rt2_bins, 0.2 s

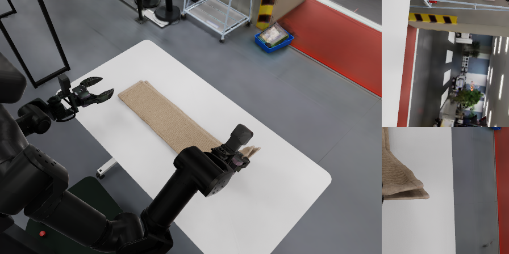R 570 -417 211, 69 1 -72, -1 -100 -3, 9. L 475 243 148, 99 -5 -9, -4 -99 12, 96. Camera 66 -680 1168, 40 41 -82, 72 -69 0

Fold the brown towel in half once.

0 129 122 171 128 127 128 255 128 128 128 128 128 128 0
